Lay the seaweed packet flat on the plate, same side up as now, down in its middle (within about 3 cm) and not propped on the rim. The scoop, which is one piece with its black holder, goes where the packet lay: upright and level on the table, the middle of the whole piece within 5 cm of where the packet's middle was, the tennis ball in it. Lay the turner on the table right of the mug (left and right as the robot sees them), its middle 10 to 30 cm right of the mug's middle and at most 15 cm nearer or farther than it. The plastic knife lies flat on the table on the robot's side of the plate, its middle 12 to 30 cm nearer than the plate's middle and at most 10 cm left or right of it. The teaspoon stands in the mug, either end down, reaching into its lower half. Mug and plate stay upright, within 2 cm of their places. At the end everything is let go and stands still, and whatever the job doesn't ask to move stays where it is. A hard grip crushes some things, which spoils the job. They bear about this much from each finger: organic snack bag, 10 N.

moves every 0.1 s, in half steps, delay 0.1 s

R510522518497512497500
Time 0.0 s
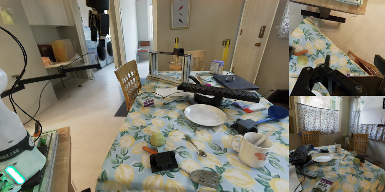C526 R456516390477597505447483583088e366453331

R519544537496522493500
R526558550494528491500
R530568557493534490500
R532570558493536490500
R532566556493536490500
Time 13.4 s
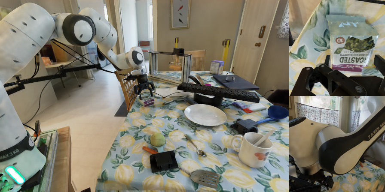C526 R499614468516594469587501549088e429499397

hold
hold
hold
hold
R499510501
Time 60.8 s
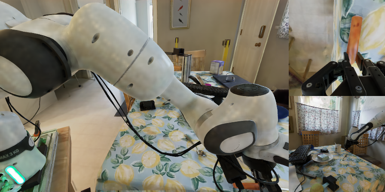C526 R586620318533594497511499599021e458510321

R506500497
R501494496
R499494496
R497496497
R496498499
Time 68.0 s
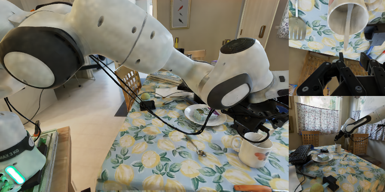C526 R607584351559579516474500597040e457506326

R496498499
R497496500
R499496499
R499496499
R499496499
hold
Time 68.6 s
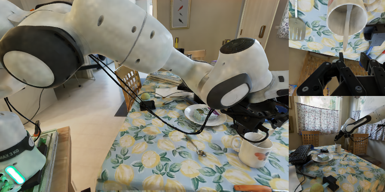C526 R606584351559579516474500597040e457505326

hold
hold
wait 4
R509516497501506499500
R513530496501510499500
R520538497501514499500
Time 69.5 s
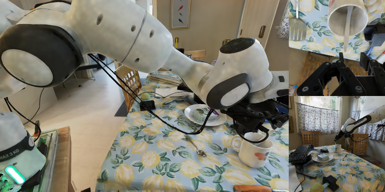C526 R606585349558580515475500597040e457505327

R524540505500514497500
R528536509501512496500
R532530510503510494500
R535524510503510494500
R535524507503510494500
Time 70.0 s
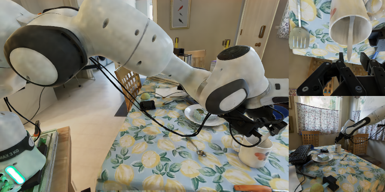C526 R606591348558581511481500598040e458507329

R535524507501510493500
R537524509501508493500
R532518510501506493500
R531514512503504494500
R528510512503504494500
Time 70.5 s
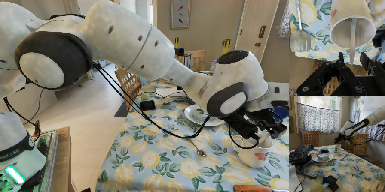C526 R607593348558581508485501599040e459510331

R527508510503502494500
R524508510503502494500
R523510512503502494500
R521506510503502494500
R521498504501502493500
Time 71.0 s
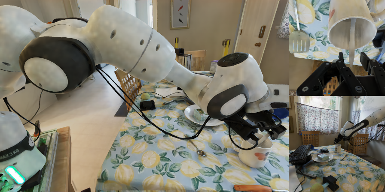C526 R608596350559581509485500599040e460512332

R518488499500502494500
R513484493
R507486493
R501492496
hold
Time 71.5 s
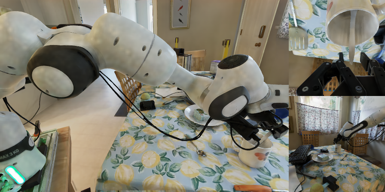C526 R611594349561579509486500599040e461515332

R494504500
R494504500
R494504500
R494502500
R494502500
R494502500
R494502500
R494502500
R494502500
R496500499499500501460
R496498499499500501460
R497498500500500500464
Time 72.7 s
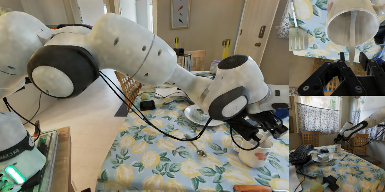C526 R611594349561579509486500599027e461515333

R497498500500500500474
R497496500500500500483
R497496500500500500490
R497496500500500500490
R497496500500500500490
hold
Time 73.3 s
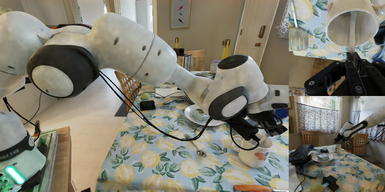C526 R611594350561579509486500599011e461515333

hold
hold
hold
R503462497
R507424499
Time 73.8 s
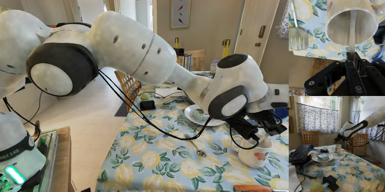C526 R611593350561579509487500599011e460512333

R507392499
R506374500
R504370504
R504374507
R503416509504498504490
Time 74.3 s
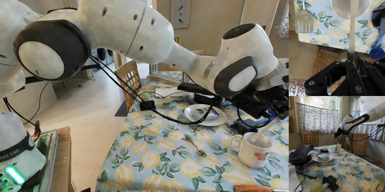C526 R612571349562578506487503599011e458505333

R504456507506498503490
R507490507506498503490
R507506507507498501490
R508508509507498501490
R510508507507498501490
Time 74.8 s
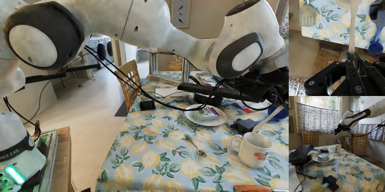C526 R611565349561579506488502599011e456501333

R510506507506496500490
R511502506
R511500503
R508498500
R506498500
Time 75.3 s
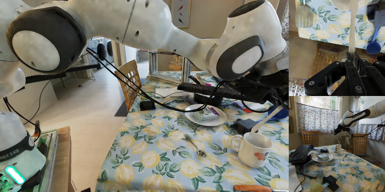C526 R612566350560579509486500599011e457502333

hold
hold
hold
hold
R474490514494492506490
R449478528490484510490
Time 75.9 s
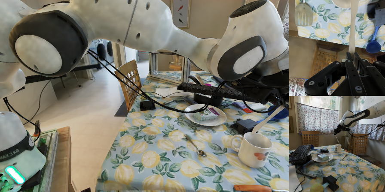C526 R613565350560579509485500599011e457502333

R433470535489480514490
R412484539483474520490
R399502537480470522490
R413510523481476518490
R411526520481476518490
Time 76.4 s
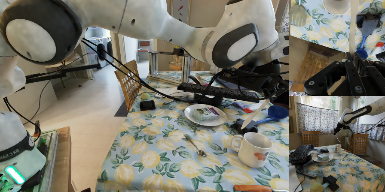C526 R604563359552585512469505595011e454496334

R406538519480474520490
R412536516481476518490
R409538519480476517490
R406540522480474517490
R406538519479476515490
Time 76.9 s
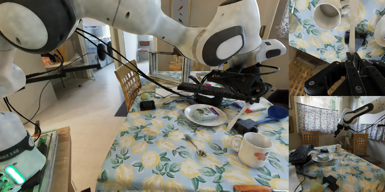C526 R593571365540591513453509588011e452491334

R405540517477474517490
R402542517474474517490
R408540515476476515490
R408540517476474515490
R406542519476472515490
